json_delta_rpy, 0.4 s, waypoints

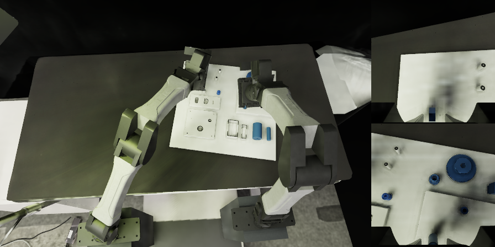R 392 -262 50, 50 -1 -86, -3 -100 0, 40. L 510 -82 24, 63 -18 -75, -28 -96 -1, 33. Camera -20 -8 877, 40 -2 -92, -9 -100 -1

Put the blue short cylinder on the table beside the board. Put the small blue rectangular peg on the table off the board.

{"right": {"position": {"x": 1.1, "y": 1.8, "z": -4.0}, "rotation": {"roll": 0.0, "pitch": 0.8, "yaw": -0.3}, "grip": 0.55}, "left": {"position": {"x": 5.3, "y": -0.7, "z": 6.3}, "rotation": {"roll": -0.6, "pitch": -1.1, "yaw": 0.1}}}
